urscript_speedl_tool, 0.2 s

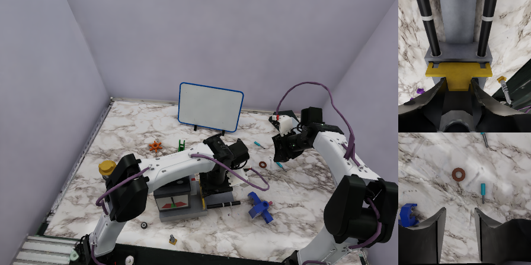R 342 678 443, -26 87 43, 86 1 51, 44. L 45 702 307, 7 100 1, 15 0 -99, 36. Camera 810, 2 78 63, 100 -3 0

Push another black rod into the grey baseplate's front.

speedl(in_tool([0.000, 0.000, 0.000, 0.00, 0.00, 0.00]), a=5) # right
rq_move(124) # right
speedl(in_tool([-0.001, -0.005, 0.033, 0.00, 0.01, 0.00]), a=5) # left
rq_move(195) # left
